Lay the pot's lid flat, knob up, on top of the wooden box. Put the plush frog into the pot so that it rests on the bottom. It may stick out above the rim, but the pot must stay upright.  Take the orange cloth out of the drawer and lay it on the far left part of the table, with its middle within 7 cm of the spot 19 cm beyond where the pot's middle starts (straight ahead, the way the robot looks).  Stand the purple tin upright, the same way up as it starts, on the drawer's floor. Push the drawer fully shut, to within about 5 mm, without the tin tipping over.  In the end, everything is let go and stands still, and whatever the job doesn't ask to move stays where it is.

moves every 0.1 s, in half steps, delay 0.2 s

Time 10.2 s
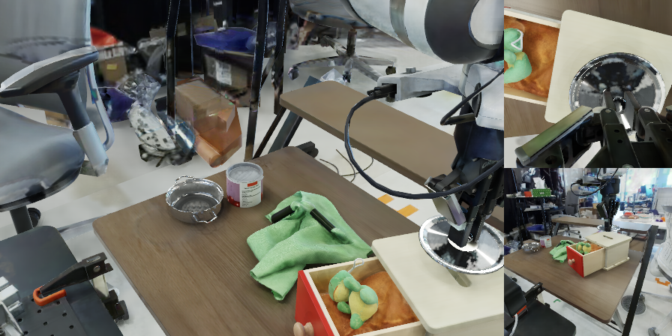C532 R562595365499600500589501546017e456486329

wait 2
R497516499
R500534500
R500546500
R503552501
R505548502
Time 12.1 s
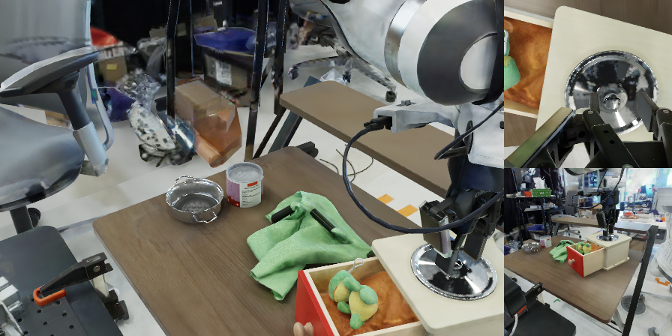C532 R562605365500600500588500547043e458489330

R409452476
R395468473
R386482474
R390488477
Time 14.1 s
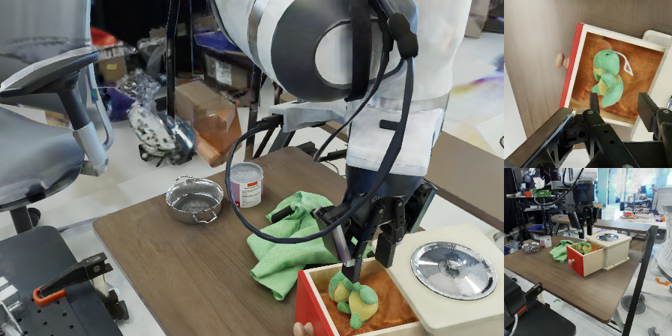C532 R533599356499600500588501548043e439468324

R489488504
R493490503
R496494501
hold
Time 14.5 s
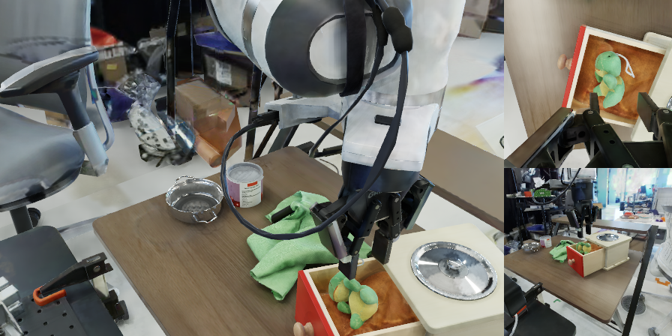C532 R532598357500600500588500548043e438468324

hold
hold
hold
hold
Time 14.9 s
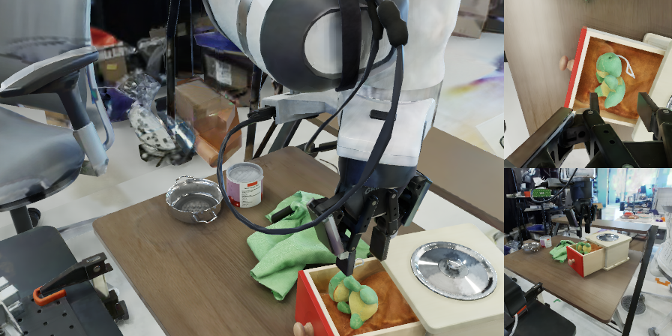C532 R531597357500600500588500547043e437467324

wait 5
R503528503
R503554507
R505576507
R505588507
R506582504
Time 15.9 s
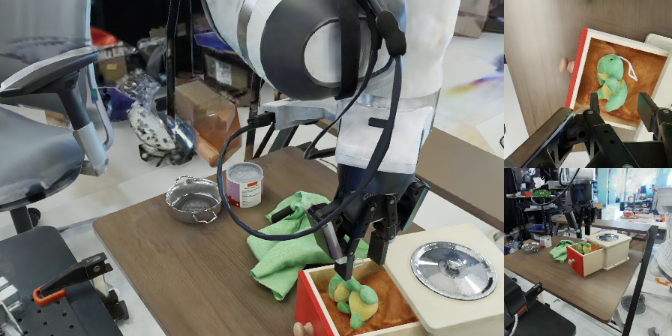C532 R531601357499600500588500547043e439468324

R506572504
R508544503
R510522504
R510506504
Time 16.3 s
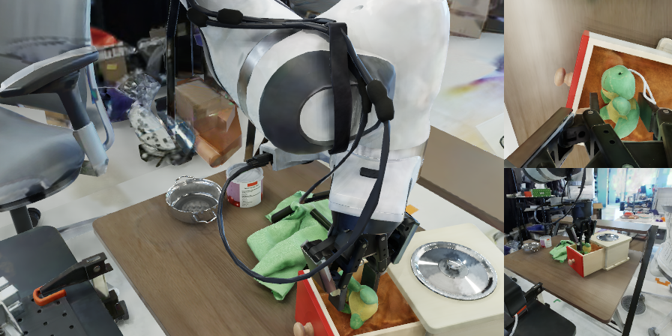C532 R530612357499600500588501547043e444473326

R510500504
R510498504
R510500504
R508500503499498498460
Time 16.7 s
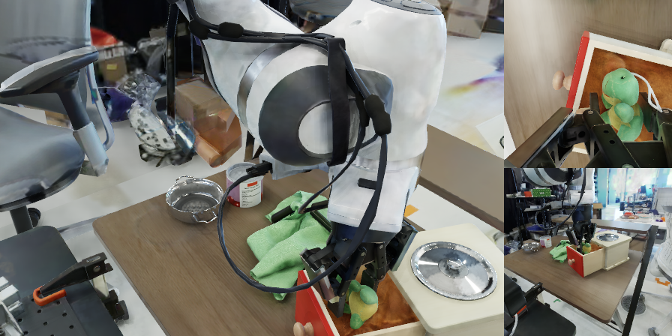C532 R530614358499600500588501547043e446474326

R505502502499498498460
R503504501497498499460
R502504499497498499470
R502484499498498501479
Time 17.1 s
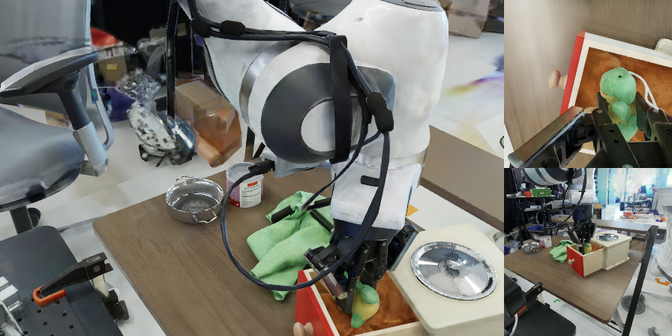C532 R531614358500600501588500547025e446474327

R499464498498498501480
R499438498498500501481
R492414497498500501481
R487408494
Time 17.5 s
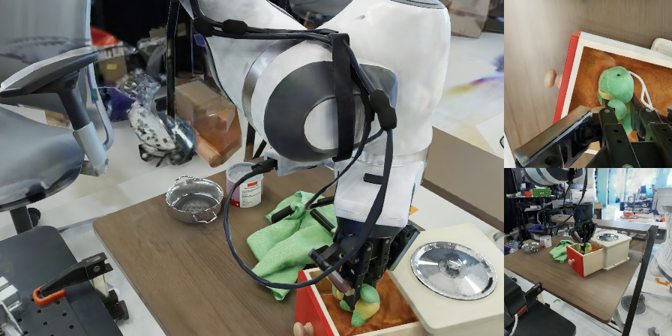C532 R533613359501600501588499547019e445474326

R482410492
R477436492498500505490
R477460492496500506490
R475478491496500506490
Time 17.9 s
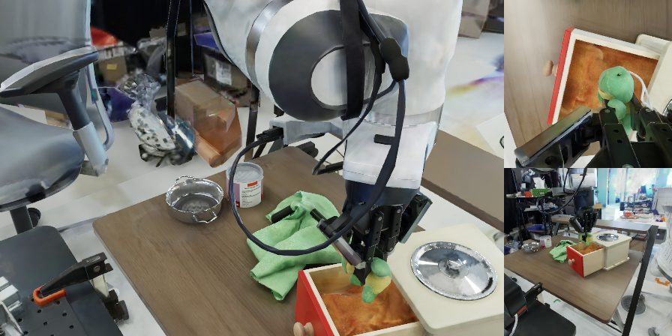C532 R535602359502600501588497547018e441470325

R476488493496500506490
R477490492496500506490
R479488491498500505490
R482488492
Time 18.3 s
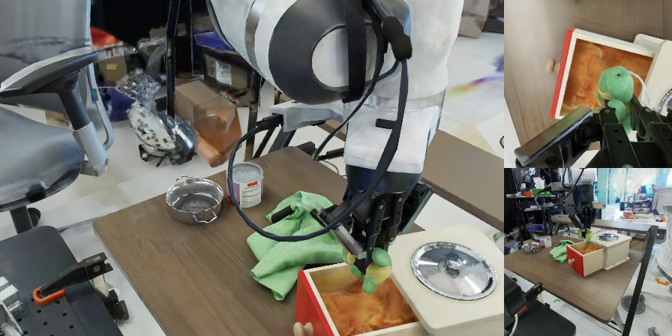C532 R534600359502600501588498547018e440469325

R486488493
R489492494
R494496496
R497500497
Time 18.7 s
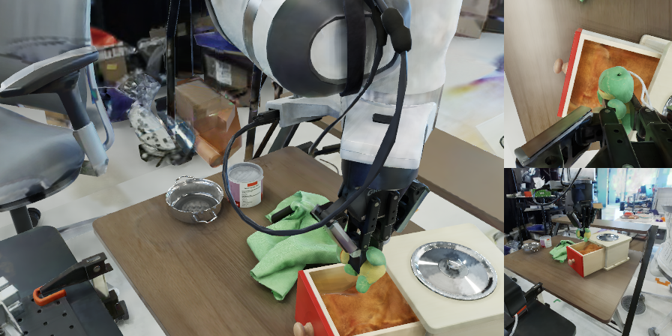C532 R532599358500600500588500547018e439468324

hold
hold
R504502500
R504502500
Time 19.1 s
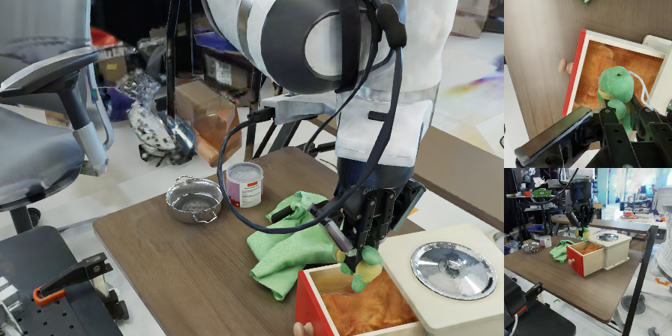C532 R531598358500600500588500547018e438467324

R504502500
R504502500
R504502500
R504502500
R505502502
R498504522500490500490e504504509
R478514575500468500490e502508527
R443530650500434500490e499514556
R401546722500400500490e491522585
R419542681500420500490e494520571
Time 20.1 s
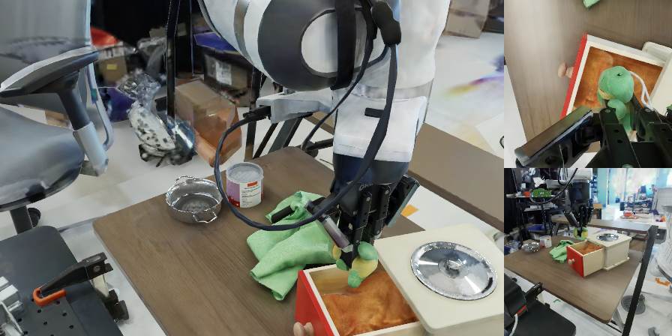C532 R529599363499600500584501554018e437468326

R391552703501404497490e486526585
R364558711501386497490e477530593
R327564730503368497490e464534605
R369550668501402497490e472528582
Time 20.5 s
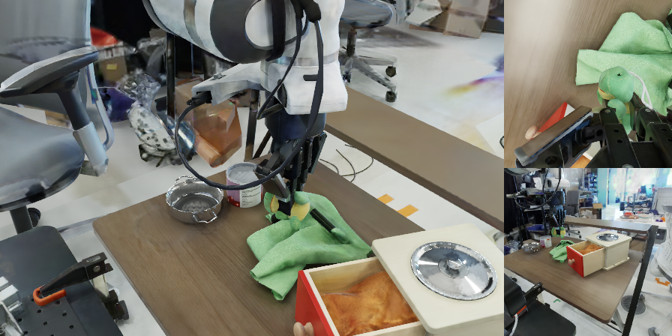C532 R511604394498600499551501586018e434470337

R366548650501408497490e466528576
R388540618501416497490e469526564
R415532590503432497490e475522551
R454524557503456497490e485518534
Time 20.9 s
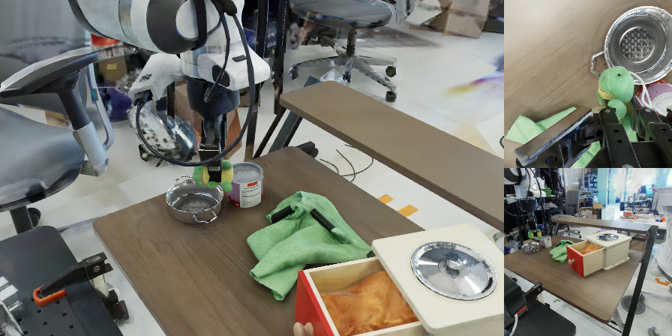C532 R484611422498600499500501600018e428473350

R490516528503476497490
R515510511501488497490
R522508506501492497490
R518508508501494497490
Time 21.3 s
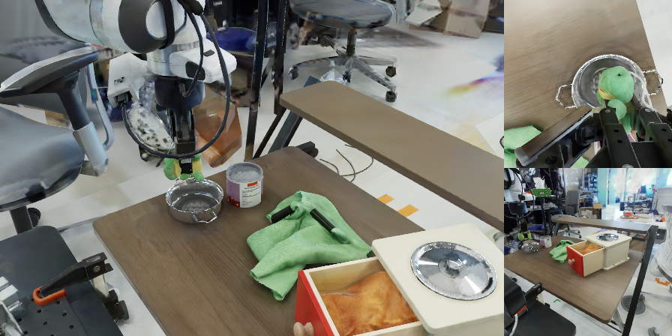C532 R474614431499600499478501598018e425474354

R513508510502494499490
R508508510
R505506507
R502504506
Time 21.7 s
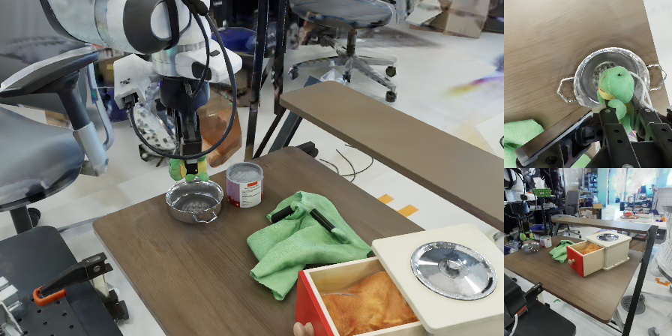C532 R476614431500600499476501597018e425475355

hold
hold
hold
hold
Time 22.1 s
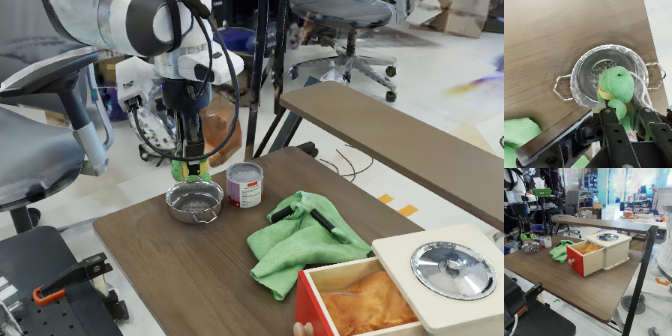C532 R476615432500600499475500597018e426476356

hold
R499524496
R500550496
R500572496
R502584495
R503578497
R504566500
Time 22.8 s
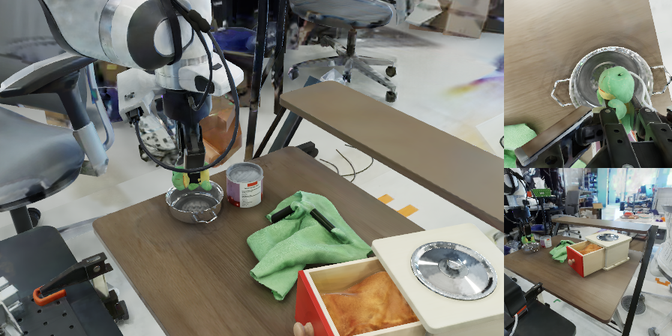C532 R476621431500600500475500597018e427478358

R504542505
R504520505
R504506505
R503500503
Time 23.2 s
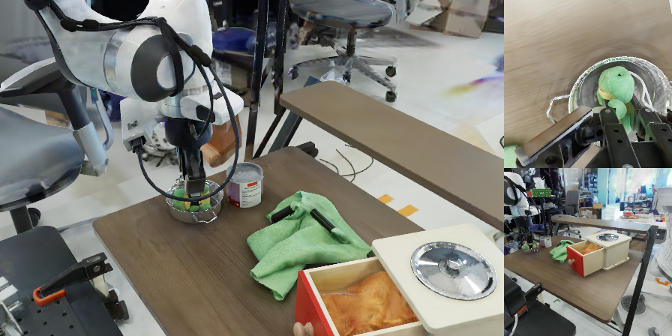C532 R476630431500600499475501597018e430483361

R503500501500500500531
R500502500500500500531
R500502500500500500530
R499502498500500500521
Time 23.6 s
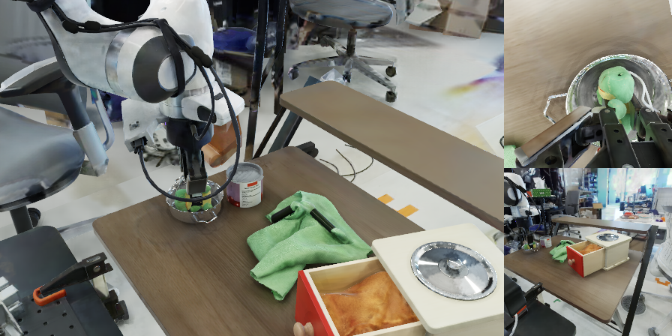C532 R476631431500600500475500597023e430484362

R500502500500500500511
hold
R500476500
R500452500
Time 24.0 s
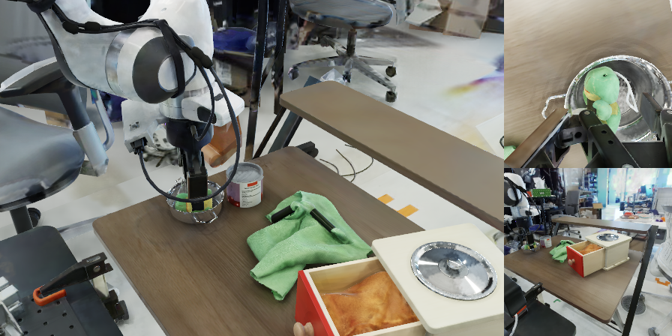C532 R476631431500600500475500597048e430484362

R500418500500500500526
R498390494498500501526
R492384486497500503522
R486392482495500504513
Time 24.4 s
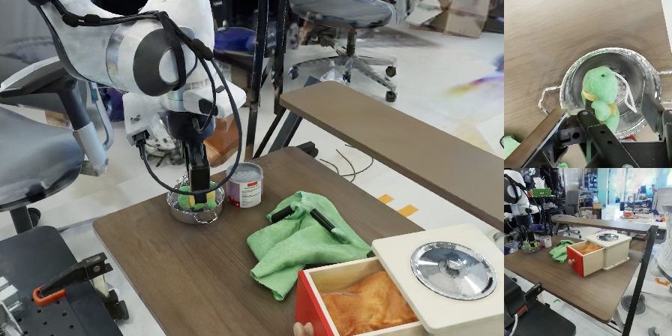C532 R478626433501600501475499597056e429482361

R482424477
R481458473495502504500
R478480472495502504500
R479492474495502504500
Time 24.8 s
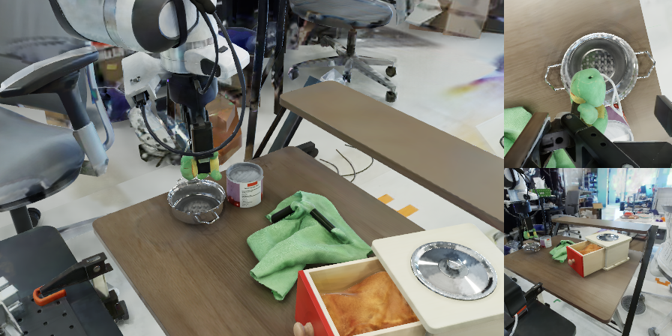C532 R479613435502600502475498597074e426476356

R482492477495502504500
R483490479
R484488483
R489488487
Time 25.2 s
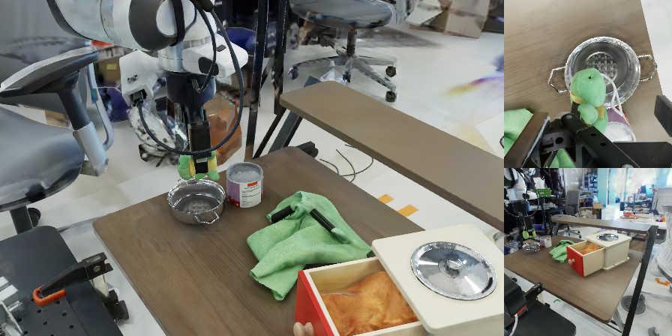C532 R478613433501600501475499597074e425475355

R493490494
R497494497
R498500501
R499504503
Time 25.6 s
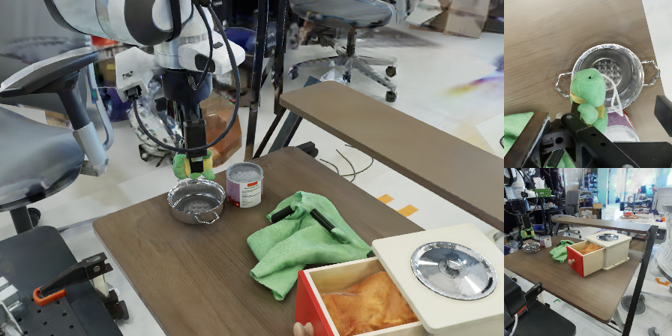C532 R477611431500600500475500597074e425473353

R501504504
R501504504
R501504504
R501504504
R501504504
R501504504
R501504504
R503518507500500500464
R504534509500500500464
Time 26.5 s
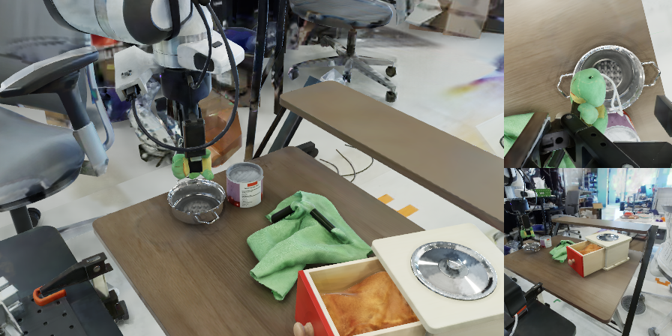C532 R476611431500600500476500597074e424473353

R505546513500500500467
R507554519502500499478
R511560523503500497488
R511564523
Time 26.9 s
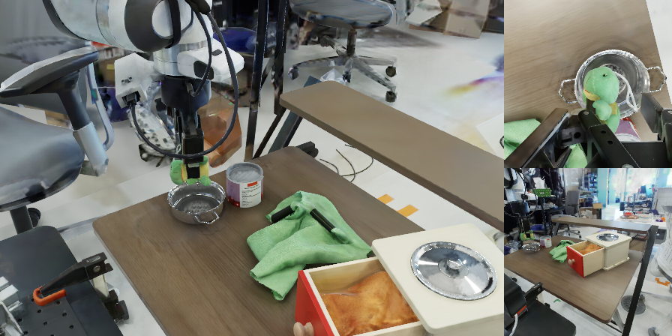C532 R476614430499600498476502597045e425475355

R511566522
R512562519
R512548519
R514538518505498496500
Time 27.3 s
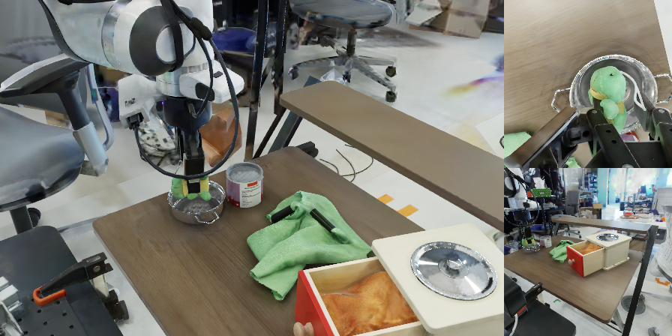C532 R475623430498600498476502597037e428479359

R514532518505498496500
R511530517505498496500
R510528515
R510524515
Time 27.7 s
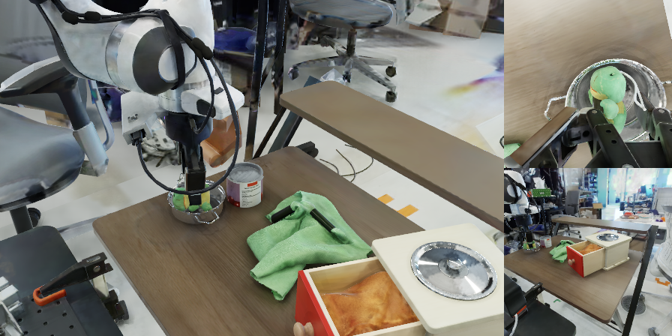C532 R476629431498600498476502597037e429483361

R510516515
R510510515
R510510513
R510510513
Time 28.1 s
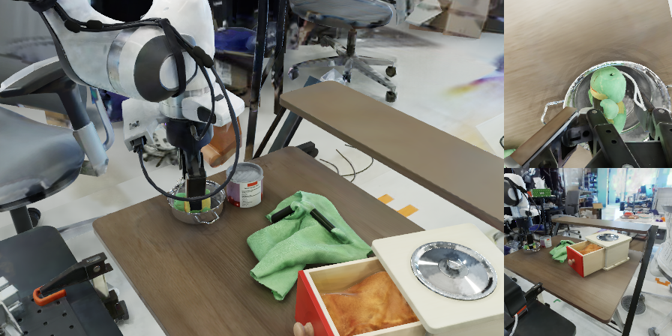C532 R476631431499600498476502597037e430485362

R506510509504488499500
R501508504502478499500
R499506498502470499500
R498506494500464500500
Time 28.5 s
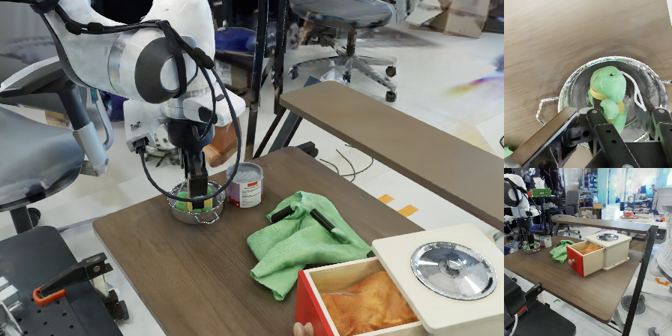C532 R477632432500600499475500597037e430485363

R497506493500462500500
R497506488500462500500
R497506486500460500500
R495506483500460500500
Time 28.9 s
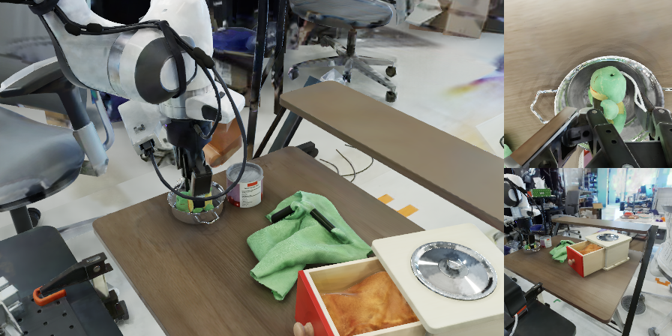C532 R476632433500600500461500592037e431485362

R495506483500470500500
R495506483501480502500
R497504482501488502500
R498504484501492502500
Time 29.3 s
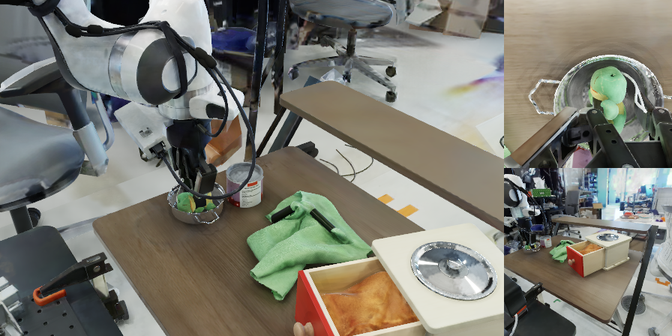C532 R476632433500600500447500585037e432485362

R498504484500492500500
R498504484500494500500
R496504484
R498504484
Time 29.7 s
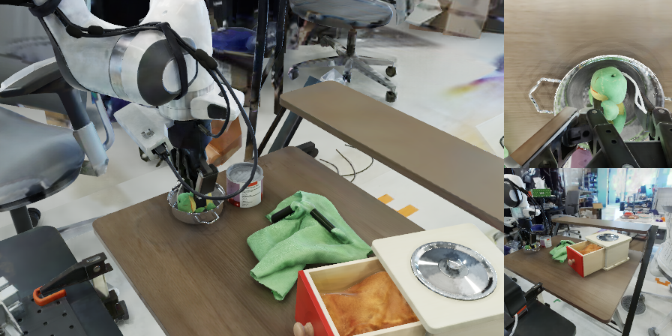C532 R476632433500600500445500584037e432485361

R498502484
R498502484
R498502484
R498502484
R498502484
R498502490498498501506
R500500496498498501506
R502502493498498501513
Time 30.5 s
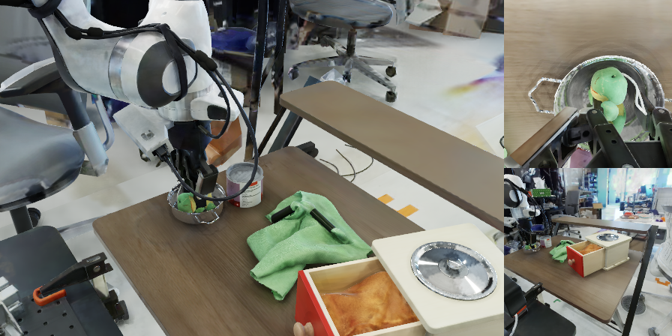C532 R476632433500600501444499583039e433485361

R502502495498498501509
R503502492498498501514
R503504492498498501508
R503504492498498501512
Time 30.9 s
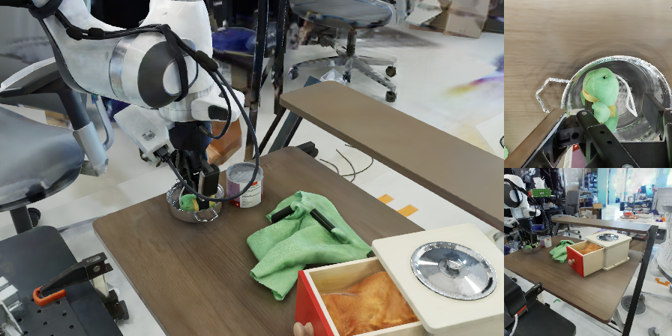C532 R476632433500600501444500583054e433485361

R502504493498498501506
R502504493498500501506
R502502493498500501506
R502502493498500501506
